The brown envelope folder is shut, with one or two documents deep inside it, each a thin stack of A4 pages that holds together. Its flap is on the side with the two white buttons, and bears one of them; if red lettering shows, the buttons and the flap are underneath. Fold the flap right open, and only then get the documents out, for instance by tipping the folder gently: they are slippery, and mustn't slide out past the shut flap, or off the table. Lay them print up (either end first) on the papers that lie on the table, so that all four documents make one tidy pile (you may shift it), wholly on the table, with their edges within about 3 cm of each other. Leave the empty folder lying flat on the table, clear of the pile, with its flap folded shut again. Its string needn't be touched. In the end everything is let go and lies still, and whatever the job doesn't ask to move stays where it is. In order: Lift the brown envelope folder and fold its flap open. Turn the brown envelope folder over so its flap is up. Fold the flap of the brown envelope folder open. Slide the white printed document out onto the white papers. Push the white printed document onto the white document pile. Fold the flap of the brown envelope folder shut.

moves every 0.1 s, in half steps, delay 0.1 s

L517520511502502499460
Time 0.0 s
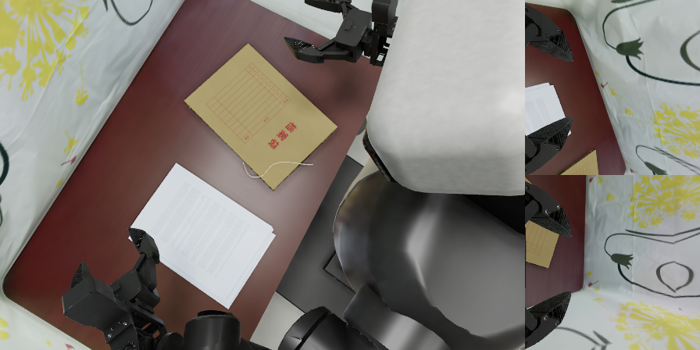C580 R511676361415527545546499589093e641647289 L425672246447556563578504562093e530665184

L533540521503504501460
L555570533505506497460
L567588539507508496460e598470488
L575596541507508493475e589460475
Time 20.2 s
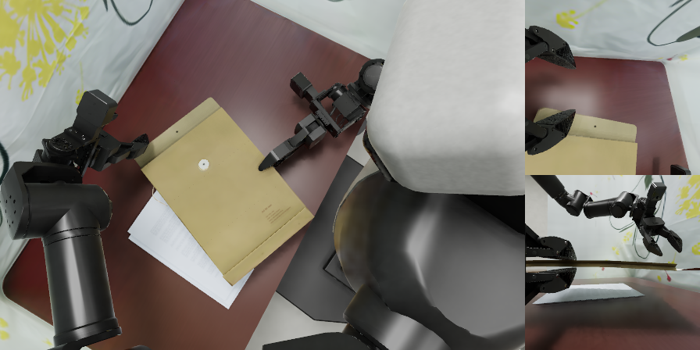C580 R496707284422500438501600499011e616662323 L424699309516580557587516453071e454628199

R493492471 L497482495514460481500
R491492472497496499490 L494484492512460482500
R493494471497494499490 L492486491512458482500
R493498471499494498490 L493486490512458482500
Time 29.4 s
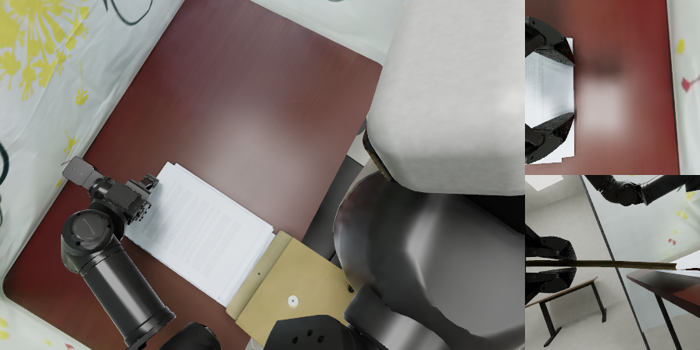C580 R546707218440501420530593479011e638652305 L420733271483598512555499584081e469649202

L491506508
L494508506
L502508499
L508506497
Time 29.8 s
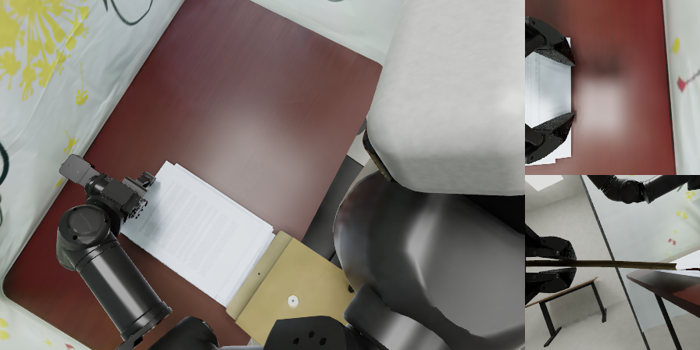C580 R546707218440501420530593479011e638652305 L418734272483598512555499584081e468649203

L514504493
L517502489
L518502488
L518502488
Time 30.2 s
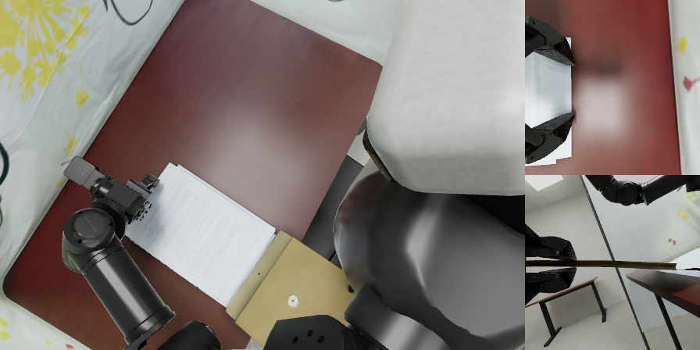C580 R546707218440501420530593479011e638652305 L421735270483598512555499584081e470650202

L517502489
L515502490
L513502491
L510502493
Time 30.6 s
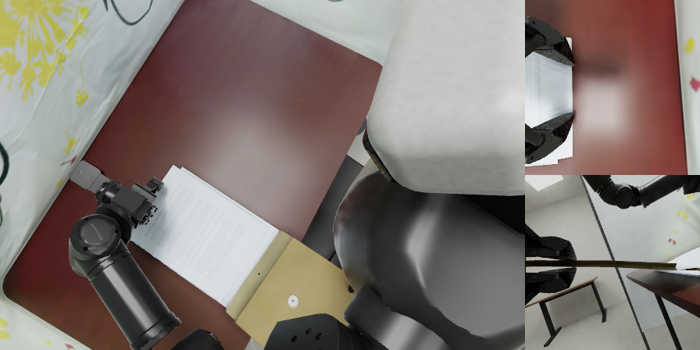C580 R546707218440501420530593479011e638652305 L424735269483598512555499584081e471651199

L507502496
L503502498
hold
hold
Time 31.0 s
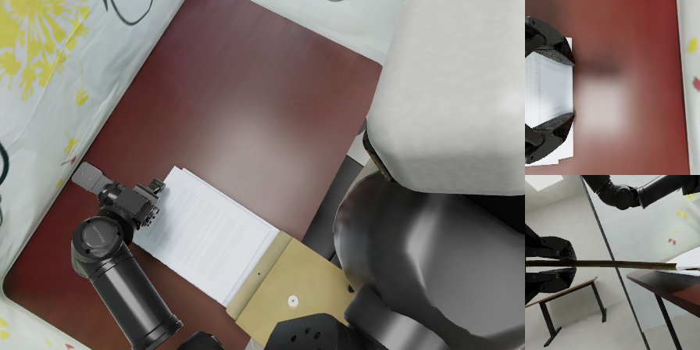C580 R546707218440501420530593479011e638652305 L425735268483598512555499584081e472651198

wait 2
L502492499
L502484499
L493480504
L487478509
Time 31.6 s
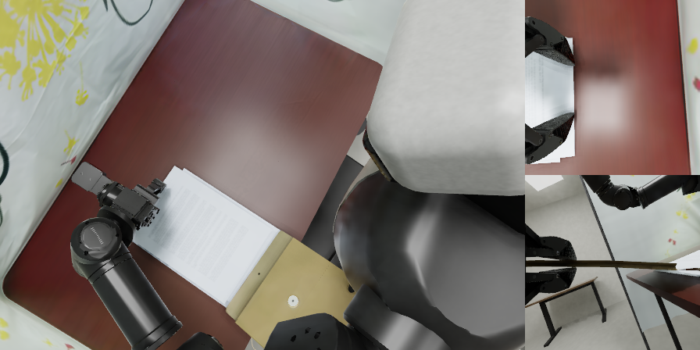C580 R546707218440501420530593479011e638652305 L425733268484598511555500584081e472651198

L478488514
L473500518
L478512514
L486518512
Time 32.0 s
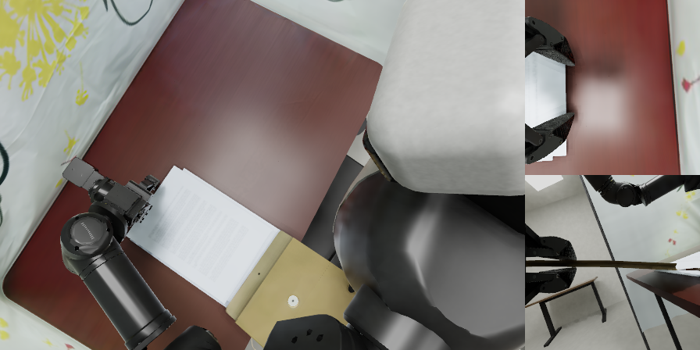C580 R546707218440501420530593479011e638652305 L421732270483598512555499584081e470650200

L494516506
L499508503
L508502497
L516500492
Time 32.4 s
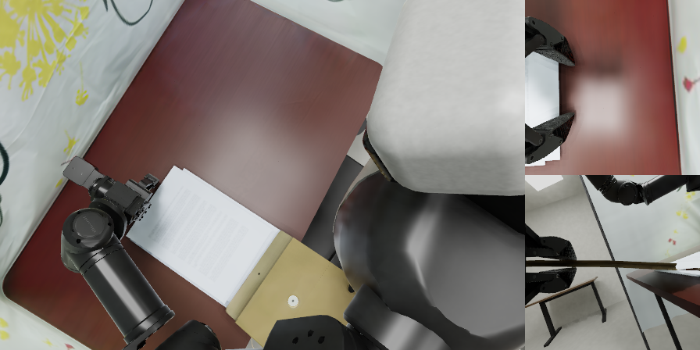C580 R546707218440501420530593479011e638652305 L421735270483598511555500584081e470650201

L517500489
L516498487
L515498490
L513500491
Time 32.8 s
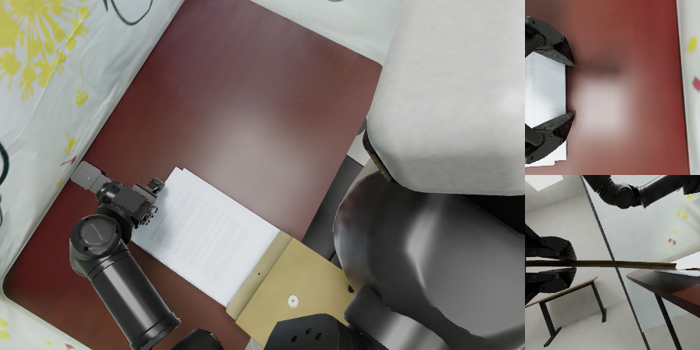C580 R546707218440501420530593479011e638652305 L425735268483598511555500584081e472651198

L510498493
L508498494
L503498498
hold
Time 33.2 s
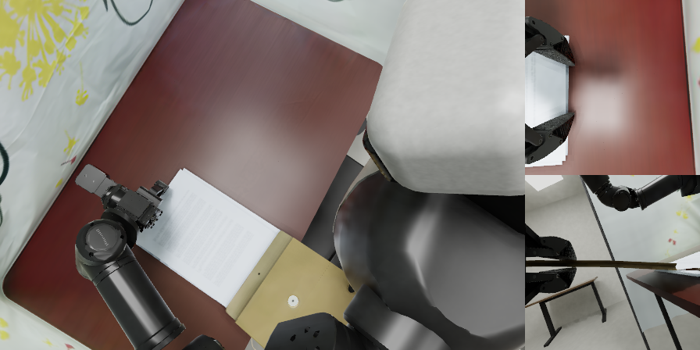C580 R546707218440501420530593479011e638652305 L427735267483598512555499584081e473651196

hold
hold
R478496514 L495482503501498502460
R458492528503502501490 L492464506501498502460
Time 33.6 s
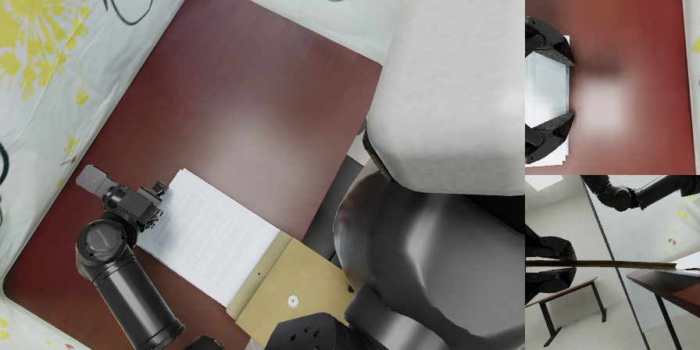C580 R546707219440501420531593479011e637652305 L427735267483598511555500584078e473651195

R429488545507504503490 L493450507512504504460
R415482552505502504490 L496444505524510508460
R410482563506504506490 L501454494529510512460
R414486569507506507490 L507466488532512512469
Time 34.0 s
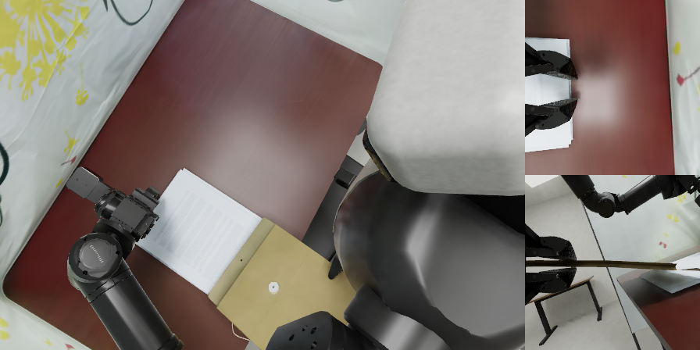C580 R531705229438505421530594482011e633655308 L426724268480594527558490580016e475649186

R428490576509508511490 L513472487531512511485
R435492586512510514490 L511472483531512511500
R453500596513512516490e493502519 L513472487531512511500
R466506604515514519490e502496518 L515476483531512511500
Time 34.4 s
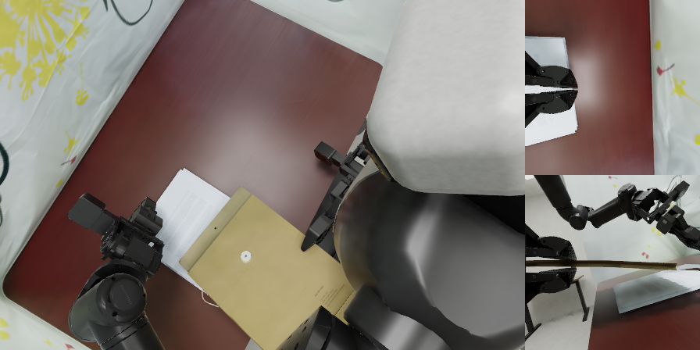C580 R519704243434505425522597486011e629658312 L428719268477584549566477572000e481644170

R480510604515516519490 L517478489531514511500
R488512604515518519490 L517482486529516512500
R494516593516516516490 L516484492528518510500
R495514580512514514490 L516488494526520509500e532494476
